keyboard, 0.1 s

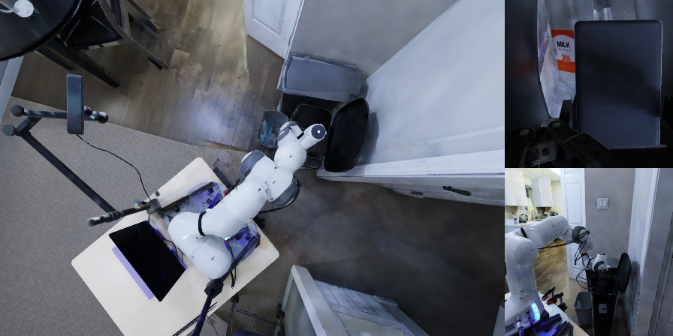R 307 1259 231, 2 100 6, -96 0 29, 81. Camera 1089, -1 100 4, 100 1 0

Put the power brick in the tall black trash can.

> r1 z6
